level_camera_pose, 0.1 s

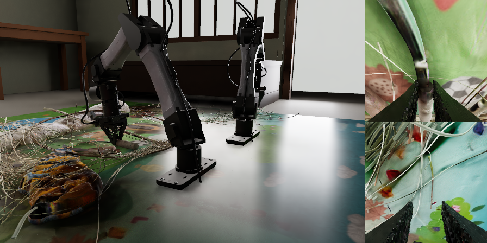R 338 191 1384, 1 100 4, 98 0 -21, 43. L -228 258 975, 12 99 -7, 57 0 82, 22. Camera 277, 0 19 98, 100 0 0
R585548596501600504598500479043 L443565494512599493557500582022

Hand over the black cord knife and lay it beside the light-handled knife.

R585553592499600498598501479042 L443565494512599492557500582000
